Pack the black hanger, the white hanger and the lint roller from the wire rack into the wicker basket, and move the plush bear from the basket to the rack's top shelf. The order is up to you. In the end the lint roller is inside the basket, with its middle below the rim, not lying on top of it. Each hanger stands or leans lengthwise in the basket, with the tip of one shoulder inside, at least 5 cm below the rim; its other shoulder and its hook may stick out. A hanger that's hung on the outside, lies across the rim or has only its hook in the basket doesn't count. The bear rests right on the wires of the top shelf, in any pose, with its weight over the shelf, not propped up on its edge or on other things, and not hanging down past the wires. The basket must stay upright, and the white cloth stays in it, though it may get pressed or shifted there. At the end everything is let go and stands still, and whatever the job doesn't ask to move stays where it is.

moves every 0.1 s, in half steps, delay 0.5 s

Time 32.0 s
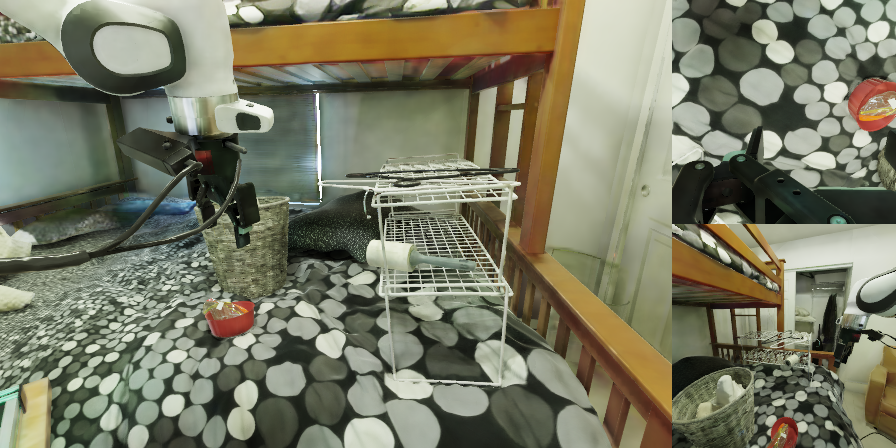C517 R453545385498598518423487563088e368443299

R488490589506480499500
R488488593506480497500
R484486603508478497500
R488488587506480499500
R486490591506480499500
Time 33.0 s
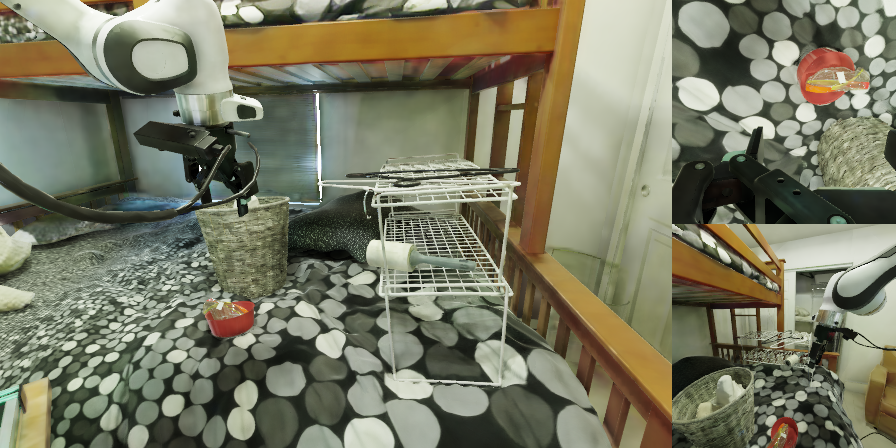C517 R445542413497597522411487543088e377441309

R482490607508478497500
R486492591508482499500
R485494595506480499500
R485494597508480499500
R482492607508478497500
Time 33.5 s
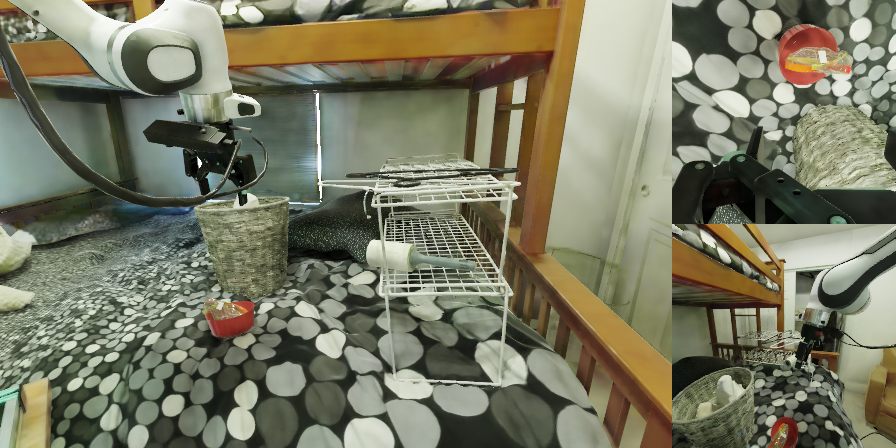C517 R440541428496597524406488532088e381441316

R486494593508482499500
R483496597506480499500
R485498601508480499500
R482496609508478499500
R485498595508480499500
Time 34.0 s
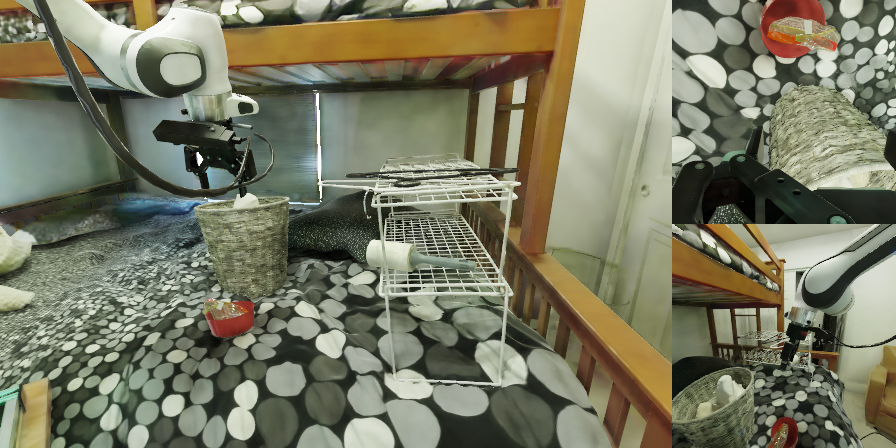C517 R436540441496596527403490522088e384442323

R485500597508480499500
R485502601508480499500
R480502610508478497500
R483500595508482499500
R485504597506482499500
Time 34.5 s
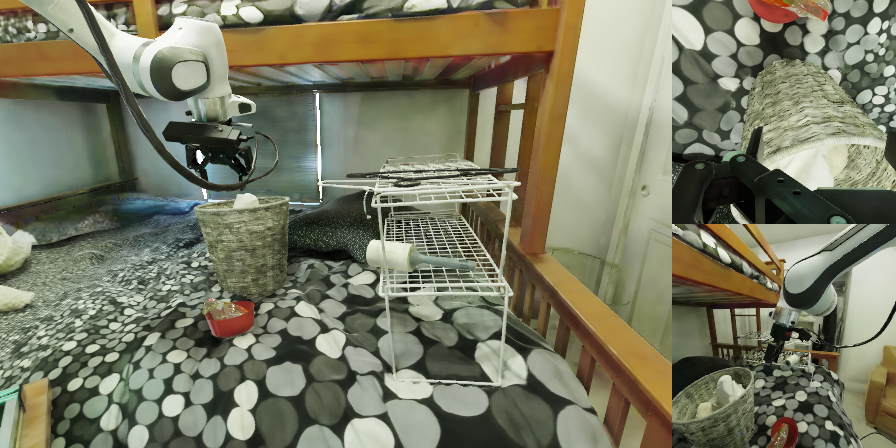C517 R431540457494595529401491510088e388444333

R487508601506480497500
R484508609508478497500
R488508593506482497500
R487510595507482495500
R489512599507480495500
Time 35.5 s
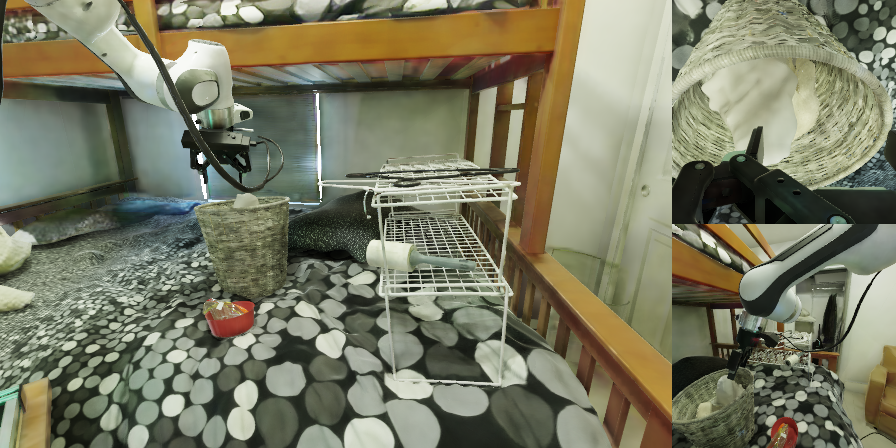C517 R423543484489594533401492490088e395453352

R497502562504486496500
R496500552502488496500
R497500544502490496500
R498498536500490498500
R498498532500490498500
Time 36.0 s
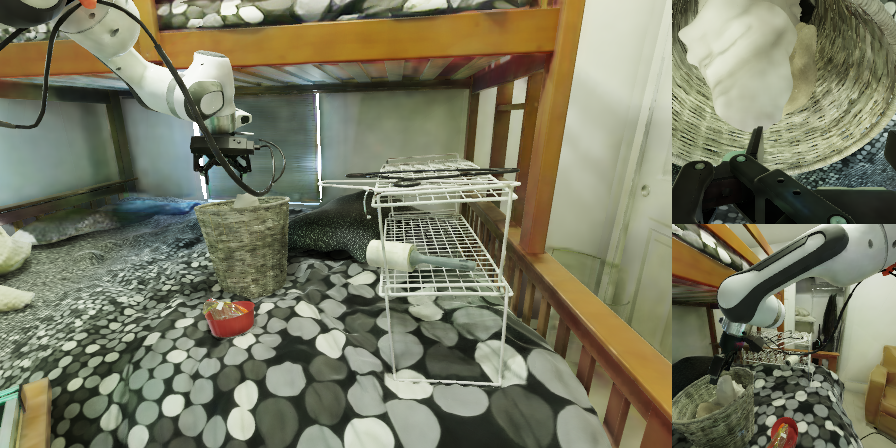C517 R419546497487593536402494481088e397459361

R499498530500490498500
R499498530500492498500
R499498526500492498500
R502498520498494498500
R502496514498494498500
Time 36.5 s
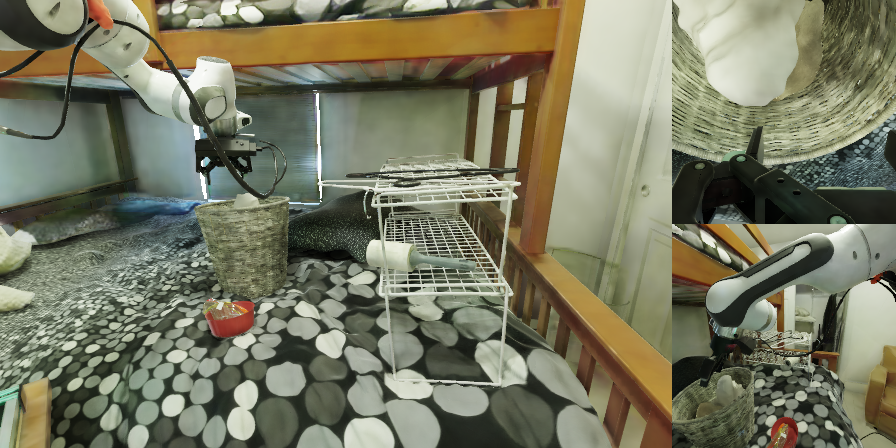C517 R417547504487592537403495476088e399463366

R503494510498494498500
R503494508
R503494508
R503496508
R501498506
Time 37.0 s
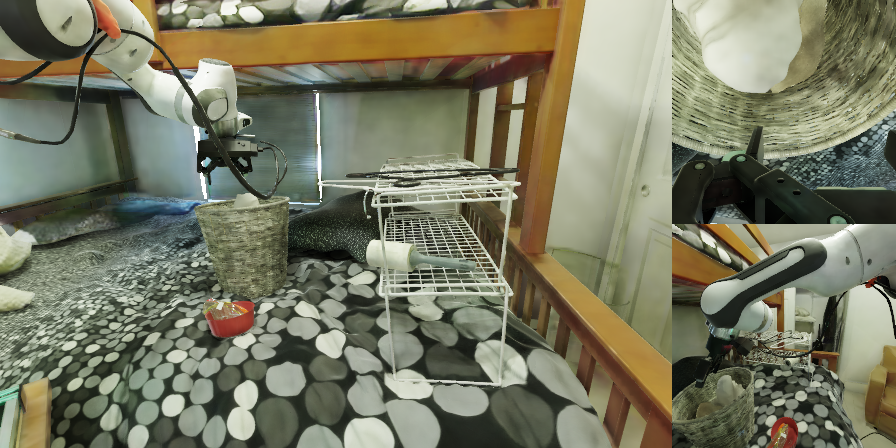C517 R417547507486592537403496474088e399466369

hold
hold
hold
hold
hold
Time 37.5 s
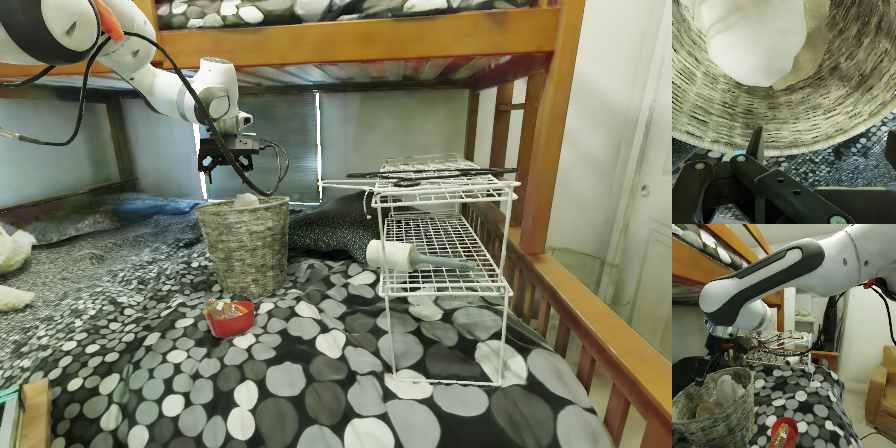C517 R417547508486592536404496472088e399467370

hold
R503526510492506499500
R506554521486512498500
R510578535480518498500
R510566535484516498500
R511572542484516498500
R513574544484516498500
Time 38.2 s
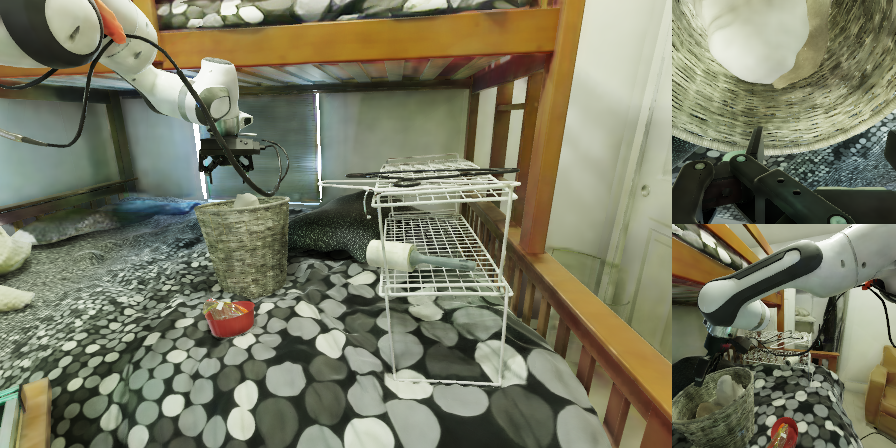C517 R417547509486592536404496472088e400468371

R515574542484518498500
R511582542488516499500
R508590539492514499500
R507572531496510498500
R505570527498508498500
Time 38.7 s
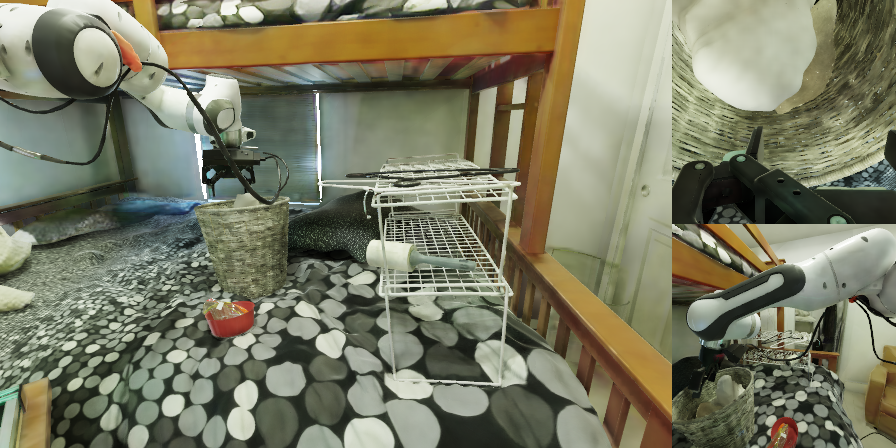C517 R417559512488596526403494477088e400478378

R506562523500508498500
R504554521500508498500
R506548517502508498500
R506542515502508496500
R508534515504508496500
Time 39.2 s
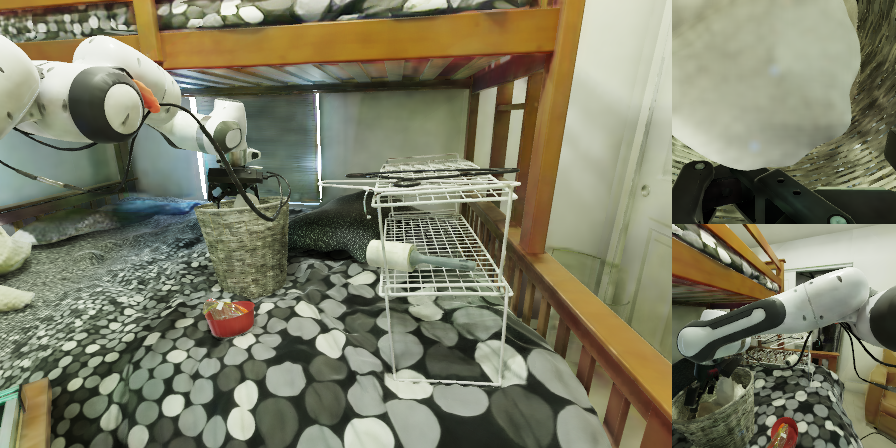C517 R418574516489597520402492481088e400492386

R508526515504508496500
R509518509504506496500
R510512503504506496500
R510510497504506496500
R509510491504506496500
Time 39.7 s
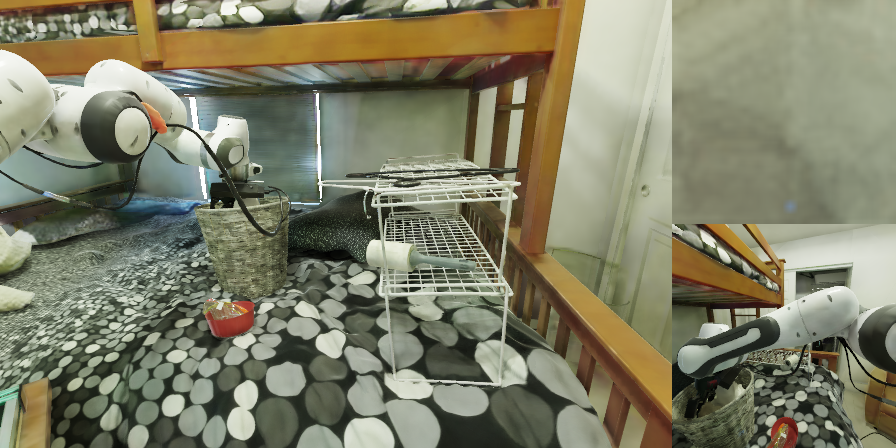C517 R417585517488598518402491482088e400499389

R510510485502506496500
R508506483502506496500
R508500485500506498500
R508494485500506498500
R508490487
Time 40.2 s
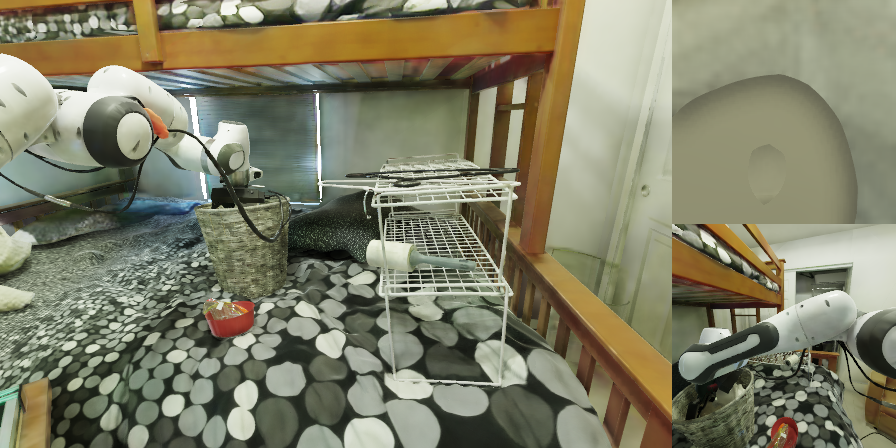C517 R418588517488597519402492482088e400501389

R508490487
R508490487
R504494484500506498460
R500504482498504500460
R494516481496502502460
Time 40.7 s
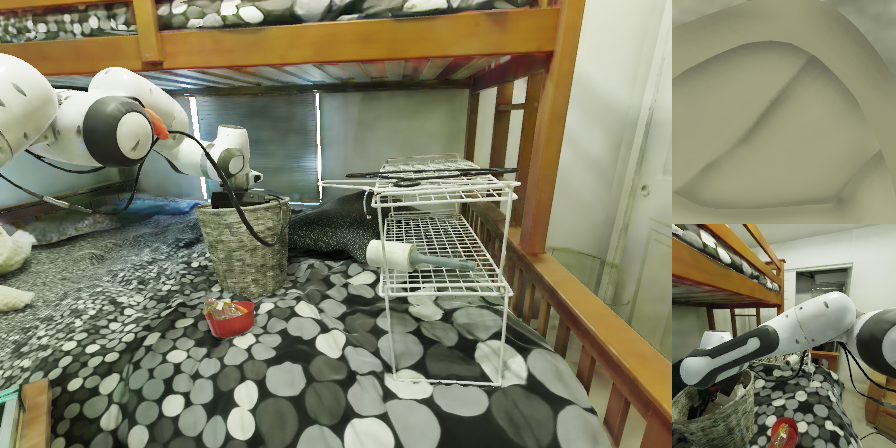C517 R418590517489597519402492482088e400500389

R494522485496500502460
R495522489496500502460
R497520494498500502460
R497516494498500502460
R498516496
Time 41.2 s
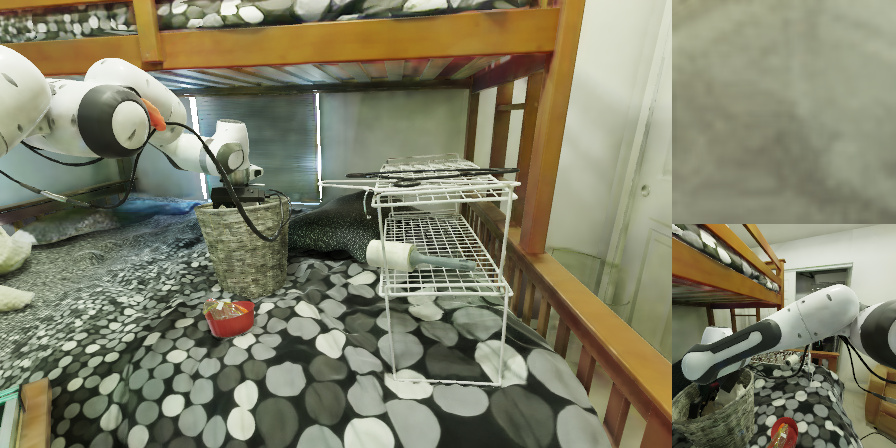C517 R419586517491597521401494484076e400497388

R498516496
R498514496
R498514496
R498514496
R498514498
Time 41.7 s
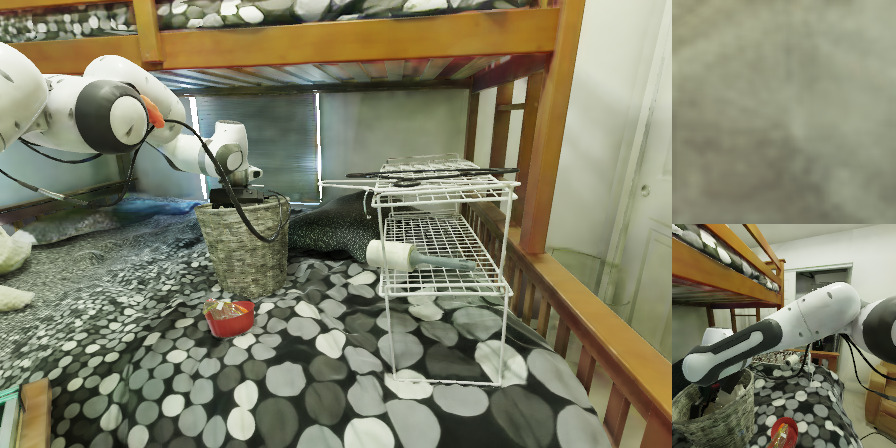C517 R419587516491597521401494485074e400495388

R498514498
R498514498
R498514498
R498514498
R498514498
R498514498
R497474492500498500490
R497434488504498498490
R498386484508498497490
R500346484513500495490
R500320480517506496490
R500360480512506497490
R499364476514510500490
R499366476518518500490
R498352478526526501490
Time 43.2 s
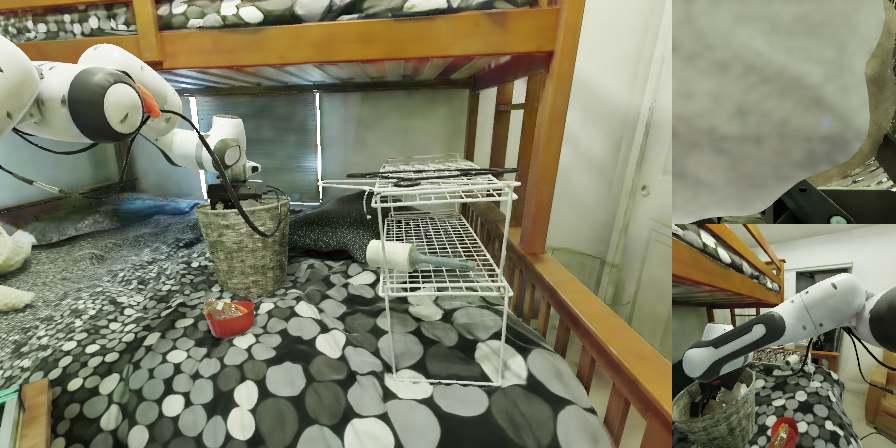C517 R419581515492597523401495484074e400490385

R493334475530532503490
R487326468532536504490
R486322466532538504490
R484322466534538504490
R485372476524526503490
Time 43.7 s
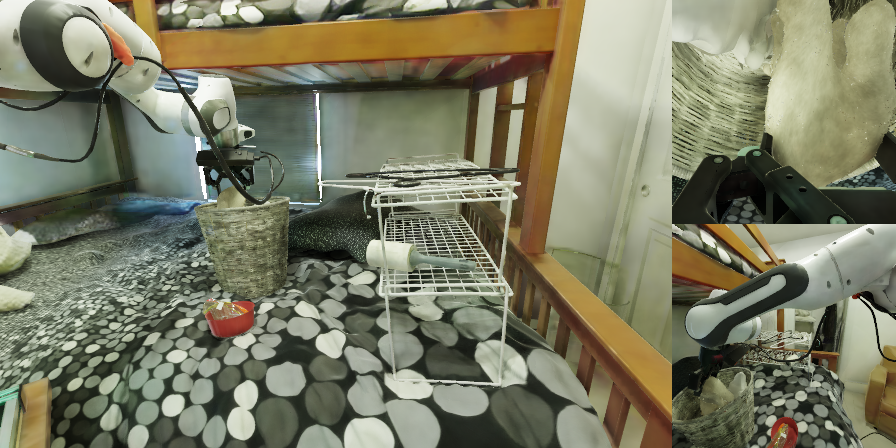C517 R420555512496595532400499492074e397473375

R485424486514514500490
R490466499506506499490
R495486511
R496490520504500496490
R495484524504498496490
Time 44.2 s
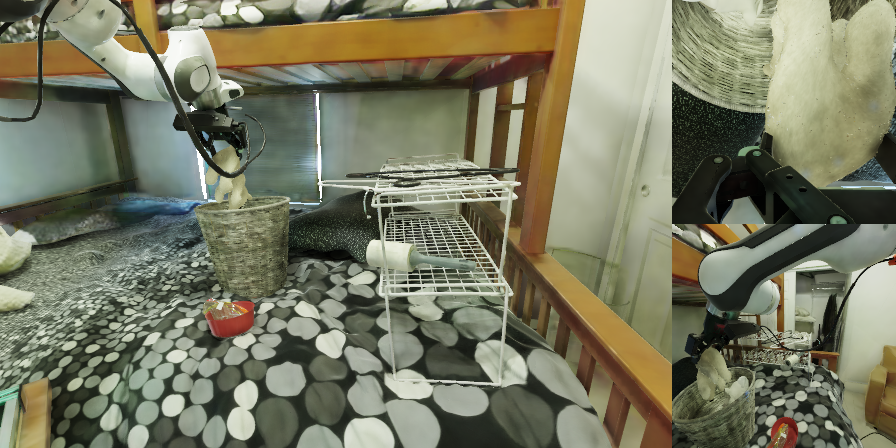C517 R420525507504587549401496515074e392457360

R496482522504498496490
R496486520
R500488516
R503492512
R505498511
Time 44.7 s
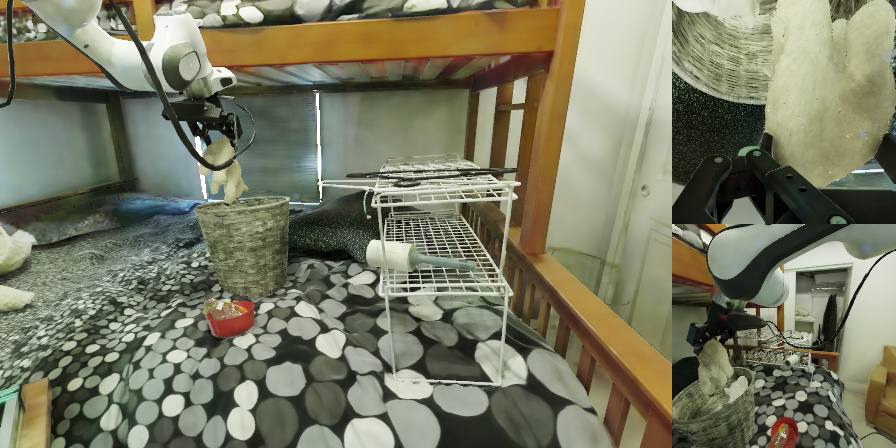C517 R419520503506585552402494520074e390453355

R505504507
R502506504
R500504502
hold
hold
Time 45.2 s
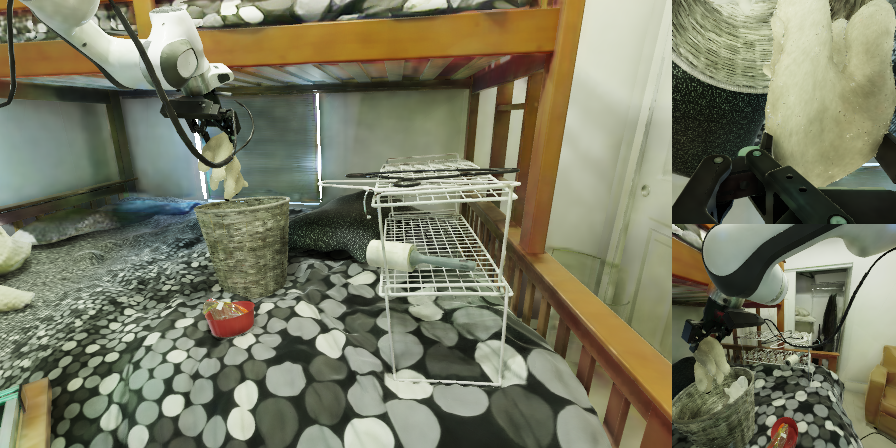C517 R418518505507584554402495520074e390453355

R498498496
R499500494
R499500494
R498500496
R498500496
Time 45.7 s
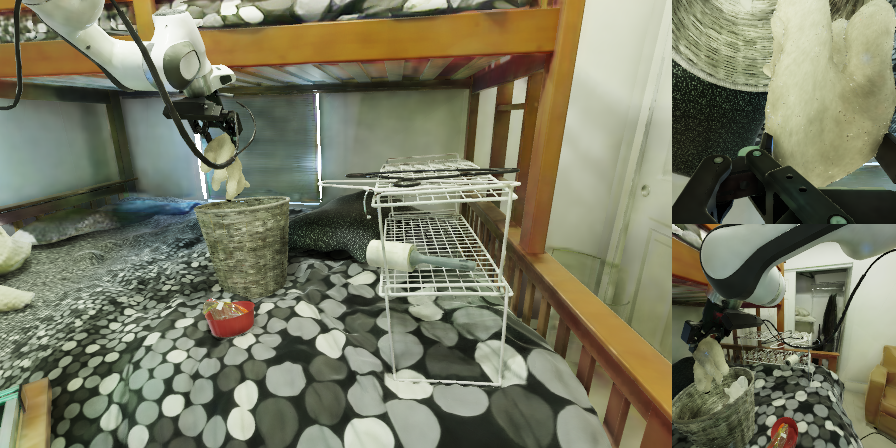C517 R419518506507584554402495520074e390454356

R498498496
R498498496
R498498496
R498498496
R529494493506510505490
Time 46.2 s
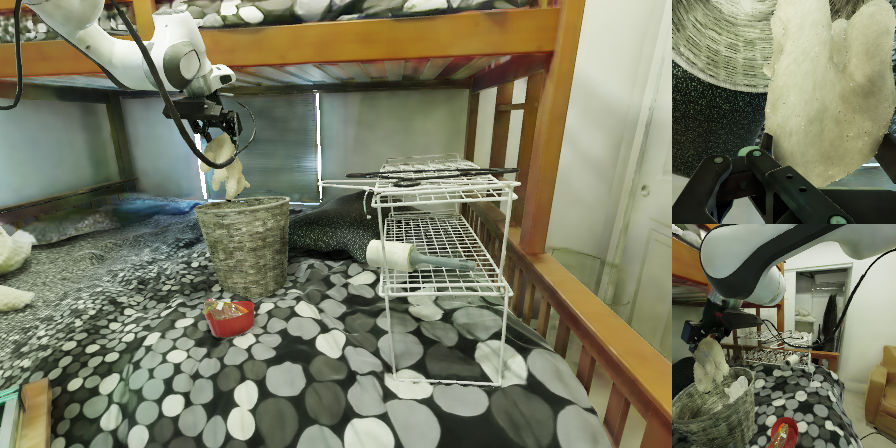C517 R418519506507584553402495520074e390454356

R557492490511520509490
R574490488515524512490
R588490488519528514490
R590492486520532516490
R580494485520530516490
R580494483522532519490
R582492483522534519490
R578494483520532516490
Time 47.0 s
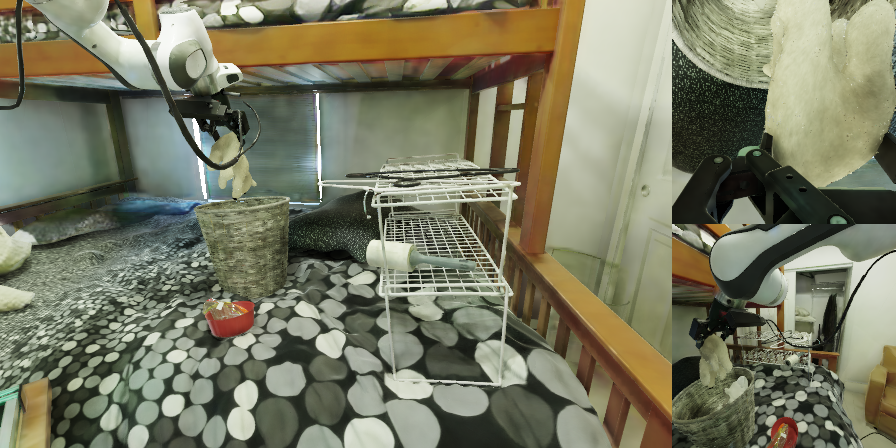C517 R428517505509583556404491528074e392454356

R582492483520532516490
R586492483522534519490
R580494485520532516490
R586496485522532517490
R590498488522534517490
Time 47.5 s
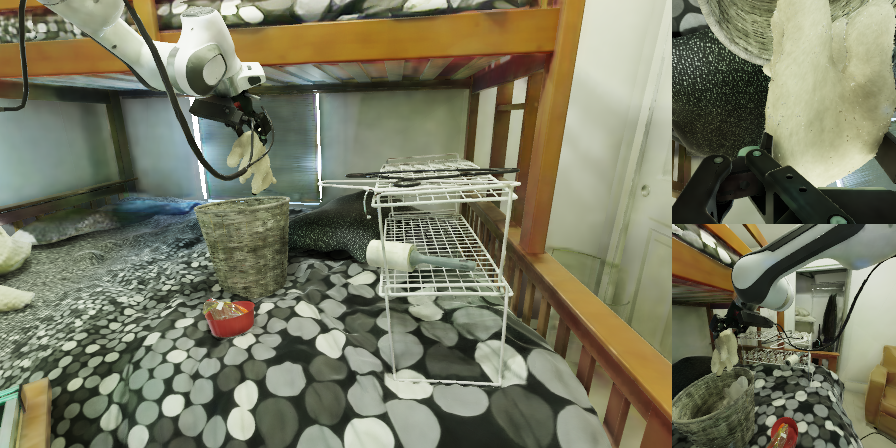C517 R444515504513577562413479544074e395454355

R585500491520532516490
R591502492520534516490
R597500495522536517490
R593498498523534515490
R599496501523534515490
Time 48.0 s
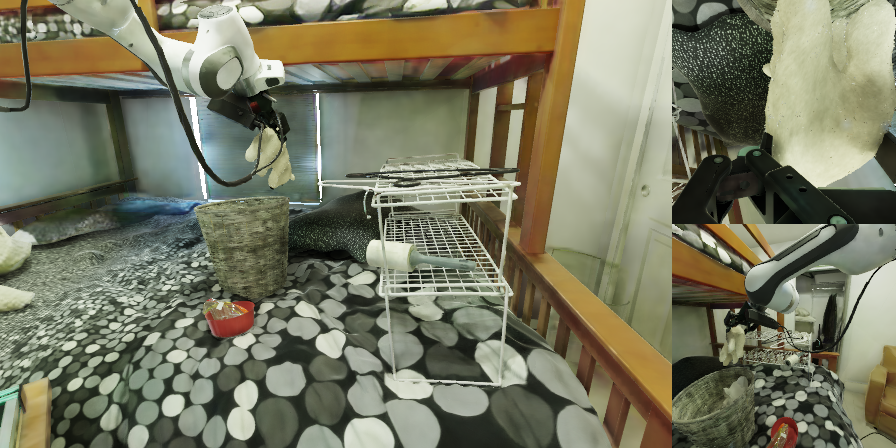C517 R458513501517573566423467555074e397454354

R602494503523534515490
R596492505523532515490
R602492503523534515490
R606492504525536515490
R600494505523534513490
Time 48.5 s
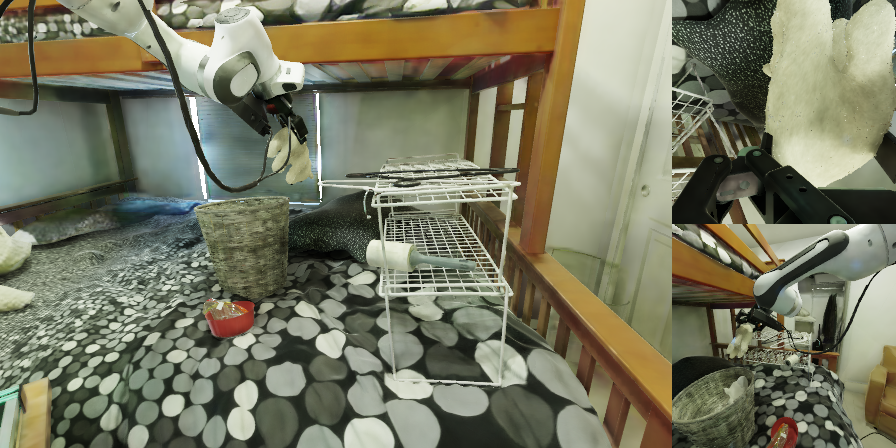C517 R473512498523568569439455565074e400455354

R604494504523536513490
R608494504523536515490
R602494503523534515490
R604492504525534513490
R608492504525536513490
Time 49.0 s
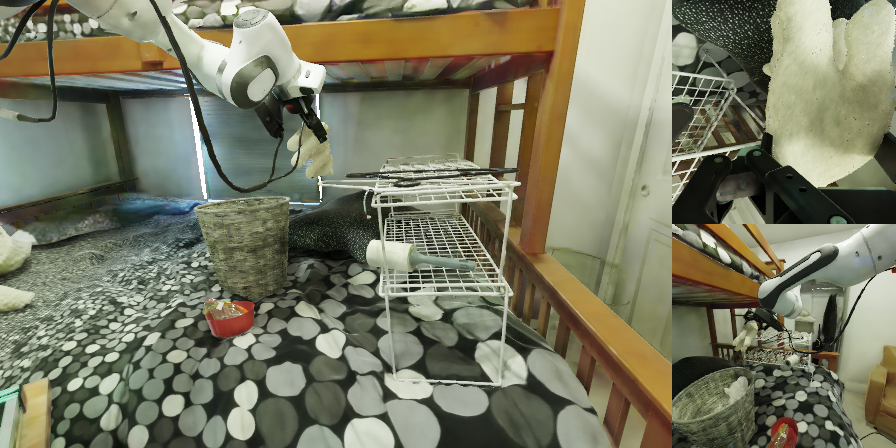C517 R488510496531563571456443570074e404458357

R602494503523534513490
R608494502523536513490
R610492502525536513490
R602494505523534513490
R602494505523534513490
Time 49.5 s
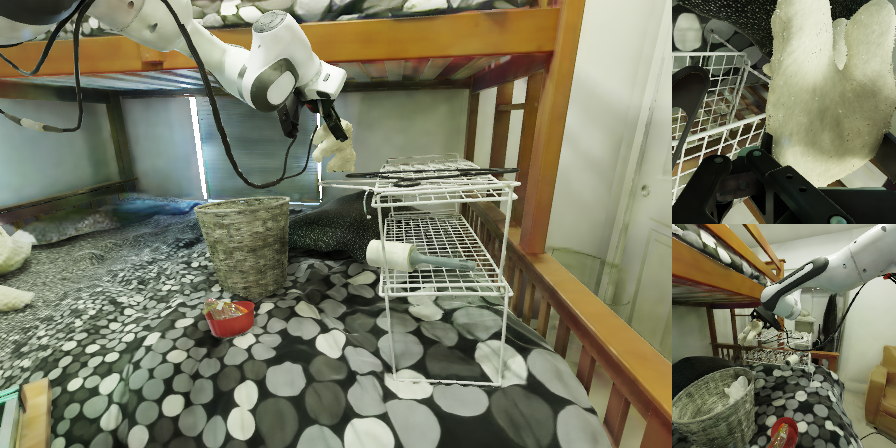C517 R504508494539560570475433570074e408462361

R604494506525534513490
R598496507523530513490
R600496505525530511490
R606494506527532509490
R600496503527530509490
